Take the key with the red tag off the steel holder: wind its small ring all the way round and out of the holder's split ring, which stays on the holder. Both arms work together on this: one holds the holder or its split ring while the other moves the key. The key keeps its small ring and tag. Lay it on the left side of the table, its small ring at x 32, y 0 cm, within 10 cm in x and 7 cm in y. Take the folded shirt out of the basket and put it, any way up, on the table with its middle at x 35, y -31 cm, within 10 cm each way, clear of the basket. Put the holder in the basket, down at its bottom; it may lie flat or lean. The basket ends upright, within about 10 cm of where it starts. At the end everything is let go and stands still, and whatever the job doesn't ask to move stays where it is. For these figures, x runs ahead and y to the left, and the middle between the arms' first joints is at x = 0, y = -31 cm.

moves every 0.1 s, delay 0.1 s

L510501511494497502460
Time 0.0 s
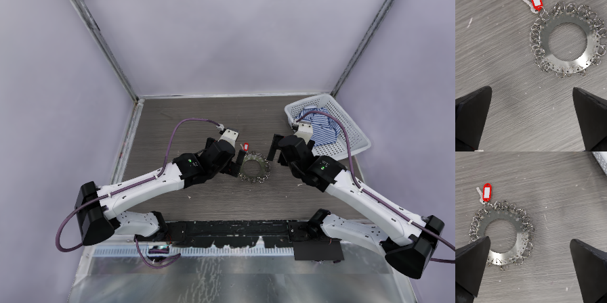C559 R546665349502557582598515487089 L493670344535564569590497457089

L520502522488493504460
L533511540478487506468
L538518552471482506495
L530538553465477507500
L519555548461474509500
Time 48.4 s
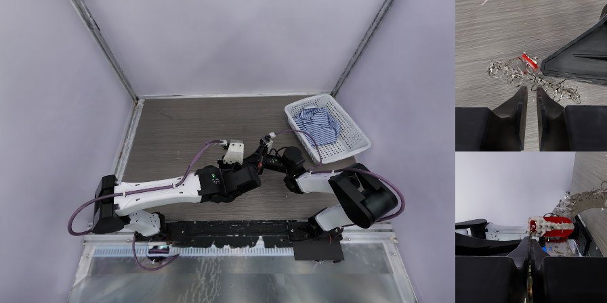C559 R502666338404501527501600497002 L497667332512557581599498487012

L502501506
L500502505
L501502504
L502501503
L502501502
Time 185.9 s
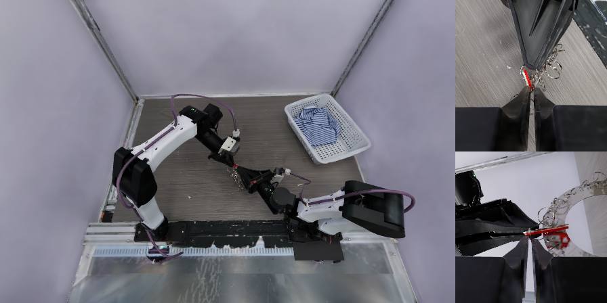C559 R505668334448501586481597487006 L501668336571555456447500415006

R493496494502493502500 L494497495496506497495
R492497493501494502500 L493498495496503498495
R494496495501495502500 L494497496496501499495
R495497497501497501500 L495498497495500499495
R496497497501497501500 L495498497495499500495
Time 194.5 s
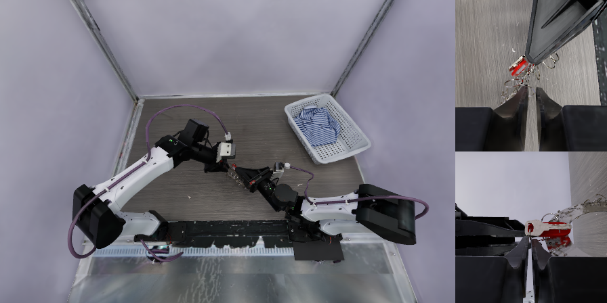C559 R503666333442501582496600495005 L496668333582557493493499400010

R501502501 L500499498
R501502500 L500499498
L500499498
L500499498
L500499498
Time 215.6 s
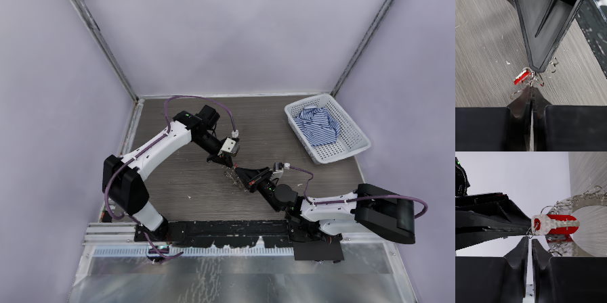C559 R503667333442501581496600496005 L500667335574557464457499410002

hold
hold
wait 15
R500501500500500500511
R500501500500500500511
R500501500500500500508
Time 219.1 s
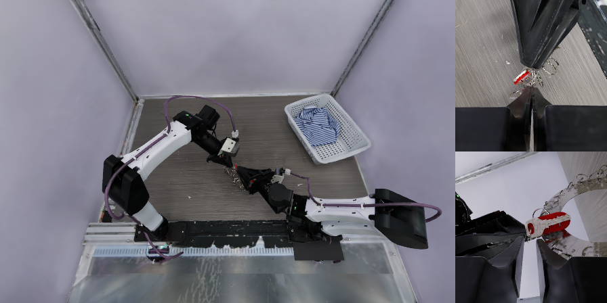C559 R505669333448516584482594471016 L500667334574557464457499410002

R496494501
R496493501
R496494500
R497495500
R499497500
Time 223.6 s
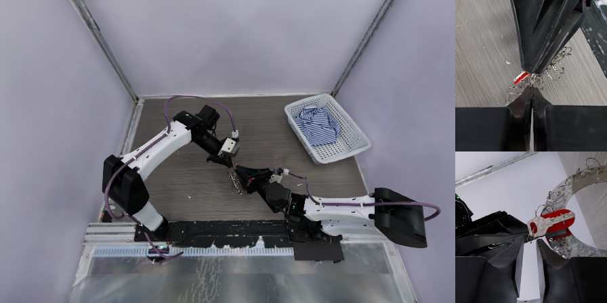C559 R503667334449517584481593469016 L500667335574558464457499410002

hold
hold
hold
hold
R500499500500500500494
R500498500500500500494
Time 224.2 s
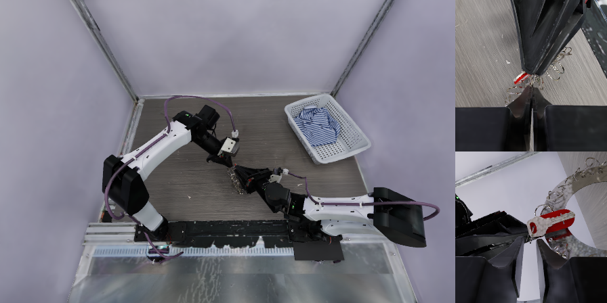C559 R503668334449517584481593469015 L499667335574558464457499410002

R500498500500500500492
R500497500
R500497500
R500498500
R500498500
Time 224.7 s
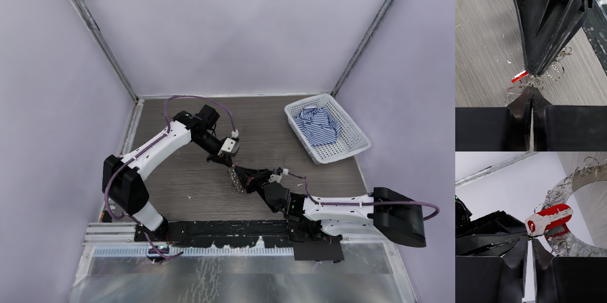C559 R503668334449518584481593469007 L499667335574558465457499410002

hold
hold
hold
hold
hold
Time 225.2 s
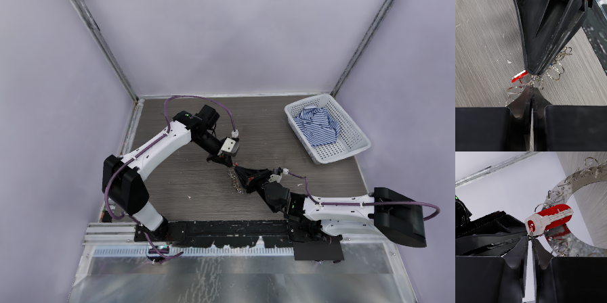C559 R503667334449518584481593469006 L499668335574558465457499410002

R500499499500500501508
hold
L501500501
L501500502
L501500503
L502500504
L502500504
L502500504
L502500505
L502500505
L502501505
L502501504
L501502504
L500501503
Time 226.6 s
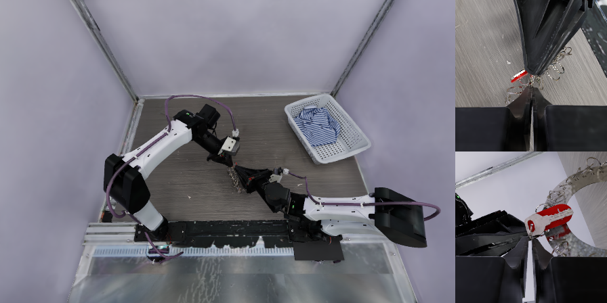C559 R503667334450517585481593469006 L500667335573557464457498410002

L500501503
L500501502
L500501502
L499501502
L499501502
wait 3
L500501502
L500500503
L500500504
L500500505
L500500505
L500500505
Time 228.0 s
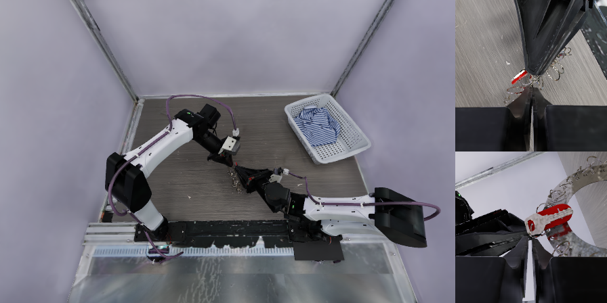C559 R503667334450517585481593469006 L500668335573557463456497410002

L499500505
L499500505
L499500505
L500500505
L500500505
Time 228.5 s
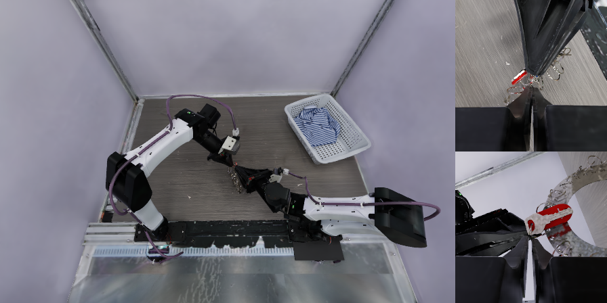C559 R503667334450517585480593469006 L500667335573557462456497410002

L500500505
L500500504
L499500504
L499501504
L500500504
L500501503
L500501503
R500502500 L500501503
R500502500 L500501503
L500501502
L500501502
R500502500 L500501502
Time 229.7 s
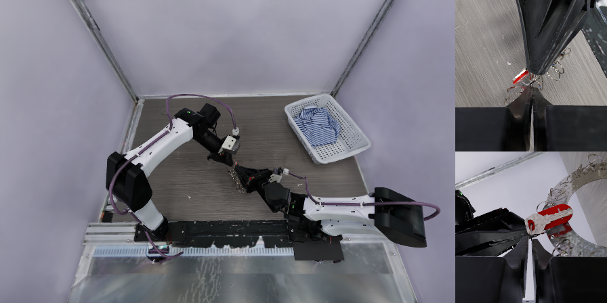C559 R503666334450516585480593470006 L500667336573557463456498410002

R500502499
R503504502 L499499493497500500498
R504504503500503498500 L500497488495501500498
R504504504500503498500 L500497488494501500498
R504504503500503498500 L499497488495501500498
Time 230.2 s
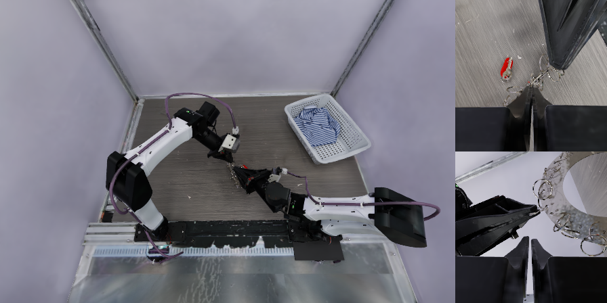C559 R501666333446516583479593469005 L500668340574559467458502409002

R504504503500503498500 L499497489495501499498
R504504503500503498500 L500497490496501499498
R503504503 L501497492496501499498
R502504502 L501497493497501499498
R501503501 L501498495
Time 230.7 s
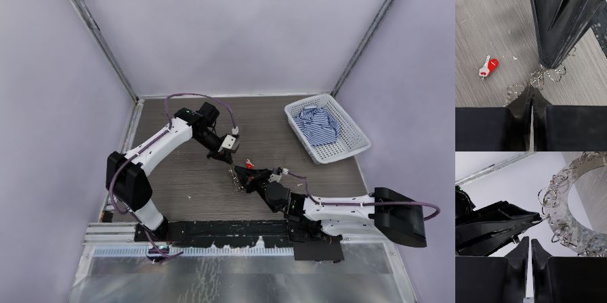C559 R502666334448516584479593469005 L499668338574558465458499409002

R501503500 L502498497
R500502500 L502499499
hold
hold
hold
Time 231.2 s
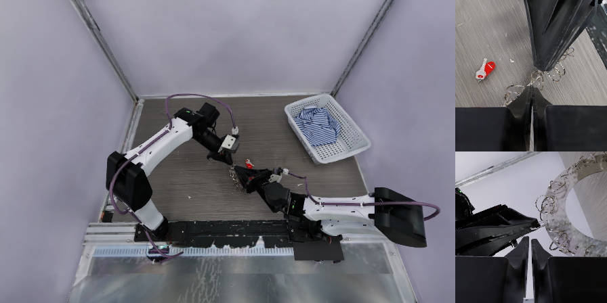C559 R503667334449517584480593469005 L500668337574557464457498410002

hold
hold
hold
hold
hold
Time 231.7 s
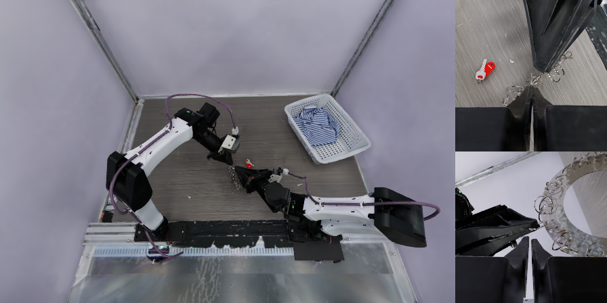C559 R503667334449517584480593469005 L500668337574557464457498410002

hold
hold
hold
hold
hold
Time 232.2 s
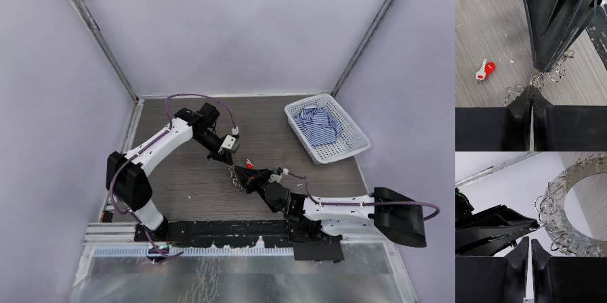C559 R503667334449517584480593469005 L500668337574557464457498410002

hold
hold
hold
hold
hold
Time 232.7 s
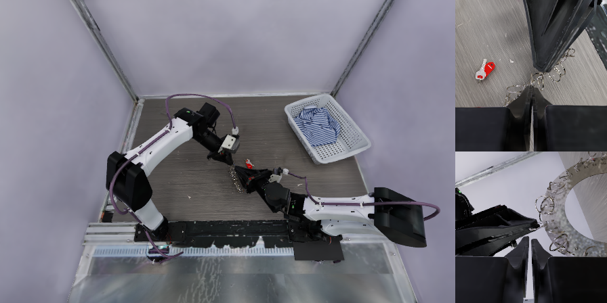C559 R503667334449517584480593469005 L500668337574557464457498410002

hold
hold
hold
hold
hold
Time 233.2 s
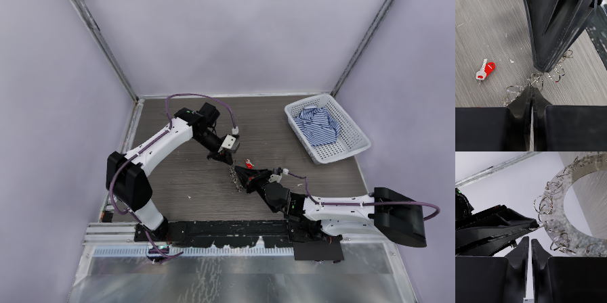C559 R503667334449517584480593469005 L500667337574557464457498410002

hold
hold
hold
hold
hold
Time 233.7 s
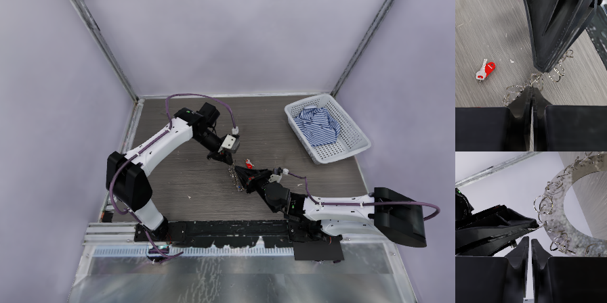C559 R503667334449517584480593469005 L500667337574557464457498410002

hold
hold
hold
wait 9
R505498496501499497500
R510495491502499494500
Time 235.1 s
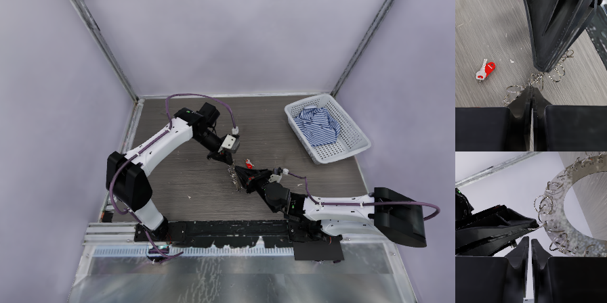C559 R503667334449517584480593469005 L500667337574557464457498410002

R516492492504498489540
R520491494506497484540
R521498506506498477540 L496499504501497500499
R519503515506497471538 L491498508501494501499
R520501524506496468533 L485496514501489501499
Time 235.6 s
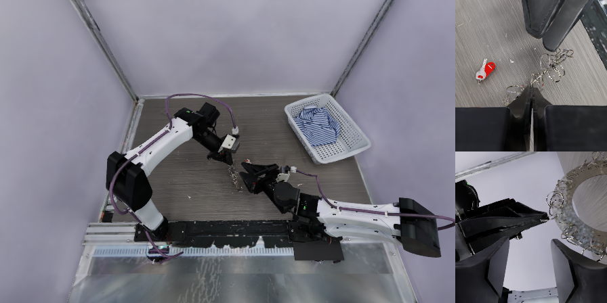C559 R509663333449518584491596473054 L500667337574557464458498409002

R521495525506493467518 L480494519502486501499
R528490522507490466500 L474492524503482502499
R534489518506488464500 L470492525503480502499
R541488511506485463500 L468496526502478504499
R545488504504484463500 L466500528502475505499
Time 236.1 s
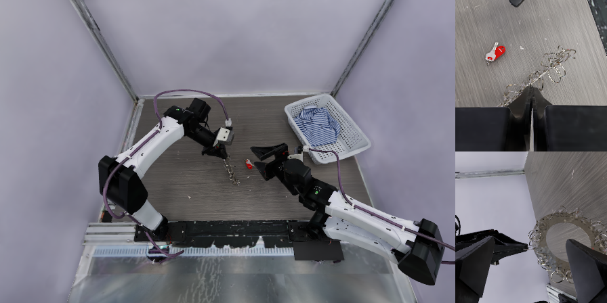C559 R521661345458531585526594479080 L493665344578559477473498404002

R546487503502483463500 L466507529502473508499
R545485505500484463500 L467512529502472510499
R538486518497486464500 L467514531502470511499
R532487529494489465500 L467514533503468511499
R529496538491491467500 L464513535504465511499
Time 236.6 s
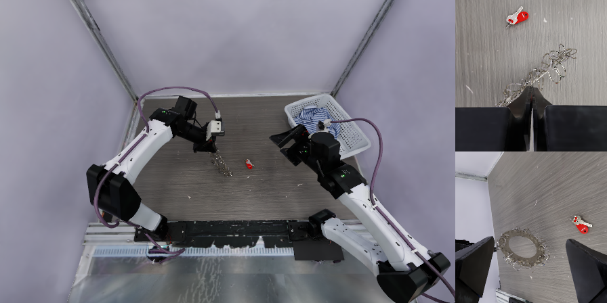C559 R540652353467545583562577483080 L483667352575566499502496400002

R531499542490493469500 L463510536505464510499
R538500542490494472500 L462507537507462508499
R542493541492494474500 L460506537507461507499
R544495541492494476500 L459504536508460505499
R545501538490493477500 L459501537509460504499
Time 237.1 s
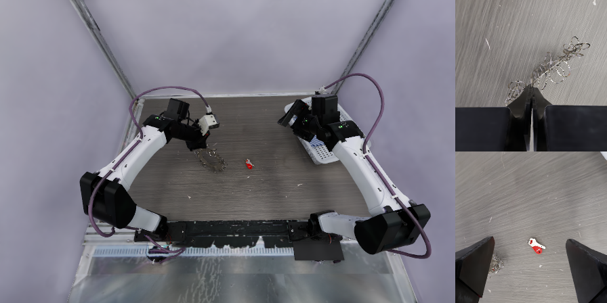C559 R553654373483566573584548475080 L471671361562574526540498409002

R547507533489493479500 L459498536510460502499
R549508531488493481500 L459495535511460500499
R550510526489493483500 L459493533512460499499
R549510524489493485500 L459491531513461498499
R548512519489492486500 L459490530514462497499
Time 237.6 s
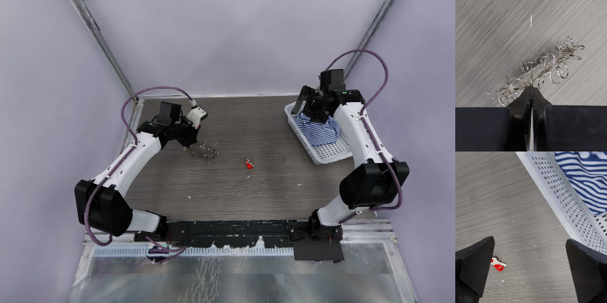C559 R571659389496579561593525473080 L459672369544574551574503433002

R546512517489492488500 L459488529514463496499
R545512514489492489500 L460486527515465496499
R543513511489493491500 L462484526516466495499
R540512507490493492500 L464483523516468495499
R538512505491493493500 L465483521516470495499
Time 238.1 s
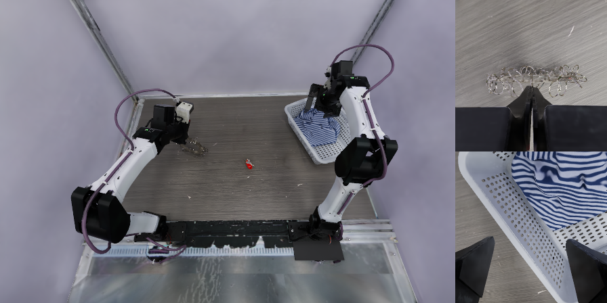C559 R588667398503587549596510476080 L449671374524569569593503464002

R534511502492494494500 L466482520516472495499
R531509502493494495500 L468483518516474495499
R527507500494495495500 L470483516515476496499
R524505500494495496500 L472483515514479497499
R516501498496496497500 L477484513513483498499
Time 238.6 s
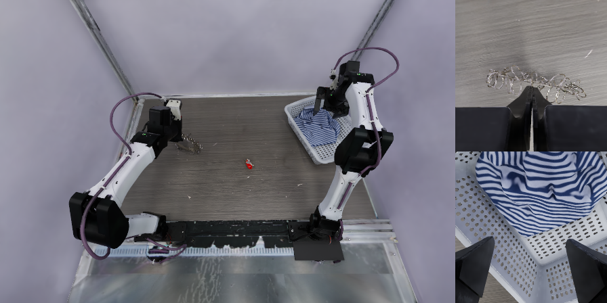C559 R600674400506591541598503480080 L442669377510562578599499487002

R510497498498497498500 L480486512511487499499
R505495496499498498500 L483488510510490500499
R503494497 L484489509509492501499
R503493498 L485489509509493501499
R503493498 L485489508509493501499
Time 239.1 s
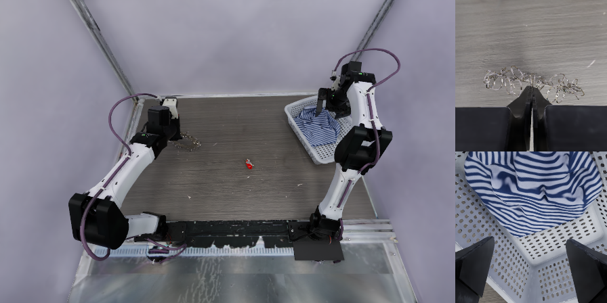C559 R602675400506592538598501482080 L440668378506560580600498494002

R502493498 L487489508508494501499
R502494499 L492490507507496501499
R502496499 L497492507506498500499
R502497500 L500496504503499500499
R502497500
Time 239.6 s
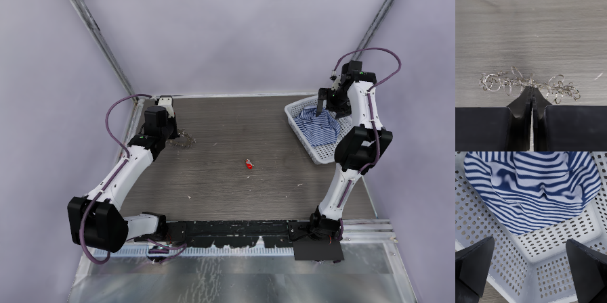C559 R602674399506592538599501483080 L436666380500554584600499500002

R502497501
hold
hold
hold
hold
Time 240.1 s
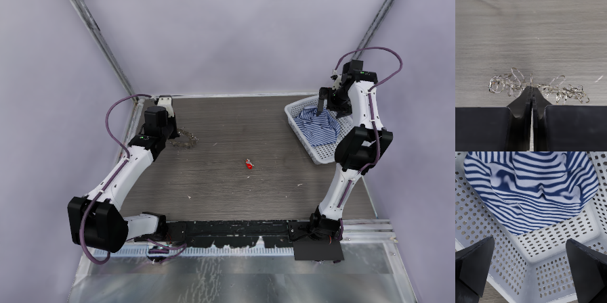C559 R603674400506592538599501483080 L436665380500553585600499501002

hold
hold
hold
hold
hold
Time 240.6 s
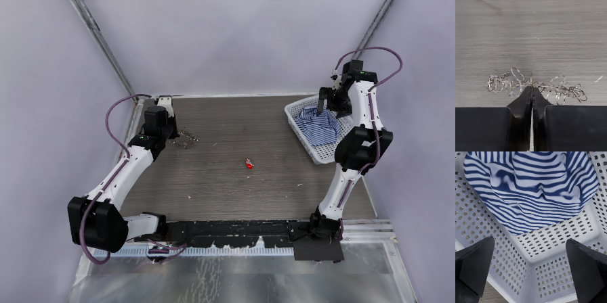C559 R603674400506592538598500483080 L436665380499553585600499501002

hold
hold
hold
hold
hold
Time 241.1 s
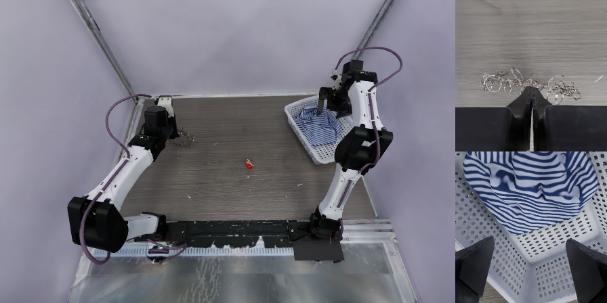C559 R603674400507592538598500483080 L436666380499553585600499501002

hold
hold
hold
hold
hold
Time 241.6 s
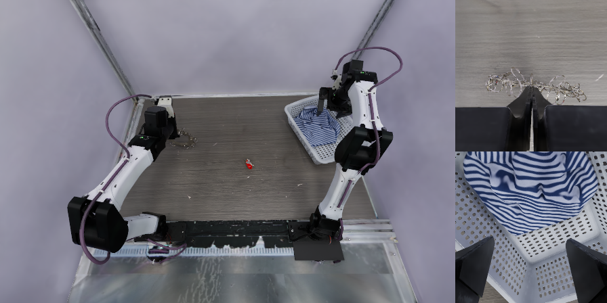C559 R603674400507592538598500483080 L436666380499554584600499501002

hold
hold
hold
hold
hold
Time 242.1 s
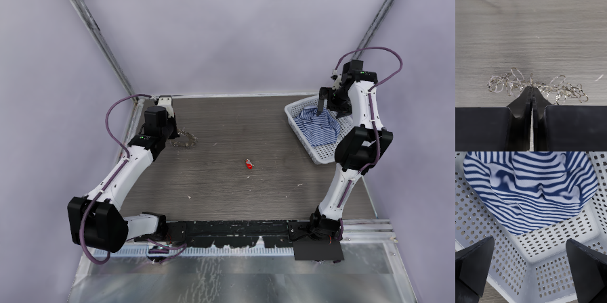C559 R603674400507592538598500483080 L436666380499553585600499501002

hold
hold
hold
hold
hold
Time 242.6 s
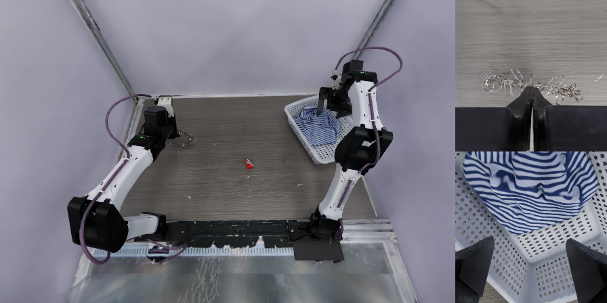C559 R603674400507592538598500483080 L436665380499553585600499501002

hold
hold
hold
hold
hold
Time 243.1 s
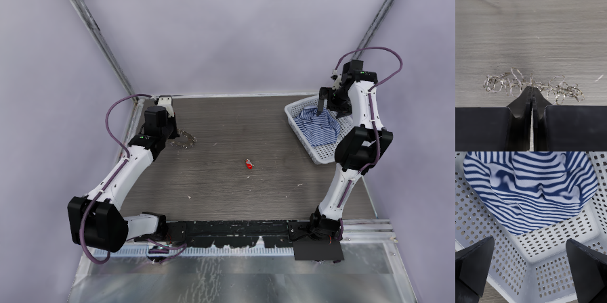C559 R603674400507592538598500483080 L436666380499553585600499501002

hold
hold
hold
hold
hold
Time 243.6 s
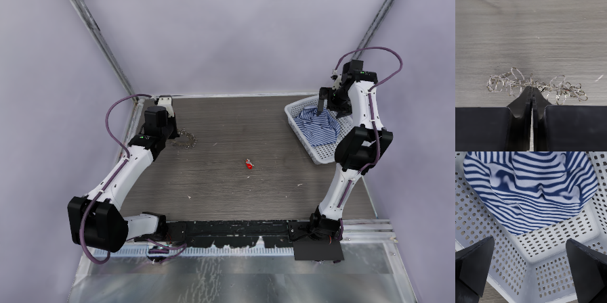C559 R603674400507592538598500483080 L436666380499553585600499501002

hold
hold
hold
hold
hold
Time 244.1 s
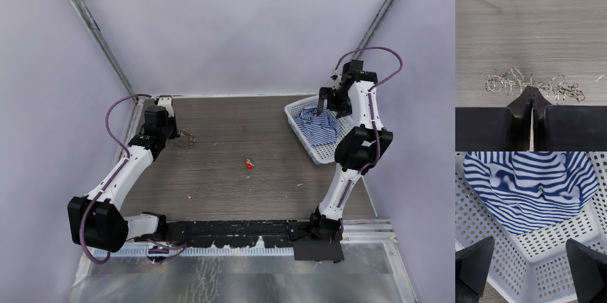C559 R603674400507592538598500483080 L436666380499553585600499501002

hold
hold
hold
hold
hold
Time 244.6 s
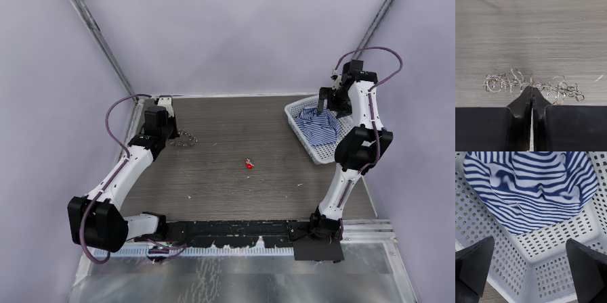C559 R603674400507592538598500483080 L436666380499553585600499501002

hold
hold
hold
hold
R500503500 L504503503500496500499
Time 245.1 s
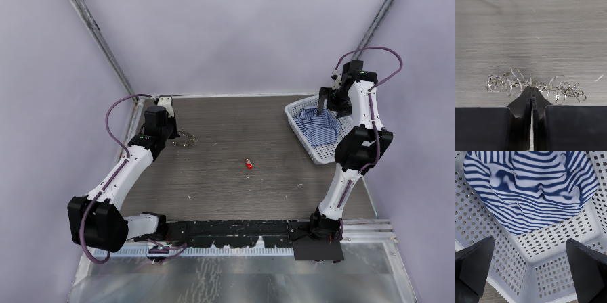C559 R603674400507592538598500483080 L436666380499553585600499501002

R500505501 L509505505500492500499
R499509501499500500500 L517510508500486500499
R499513502 L522511509501481500499
R499518502498500501500 L521513499502477500499
R499523501497500501500 L515514490503475501499
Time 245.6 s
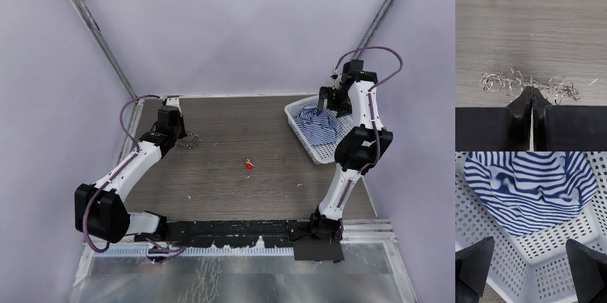C559 R603674400507592540598500483080 L442670382493556582600499510002

R499527501496500501500 L508516475504477501499
R499530502496500501500 L502519465503480502499
R499532503495499501500 L496527456501484503499
R498535503495500501500 L492532449499488504499
R498538503494500501500 L491538447497492504499
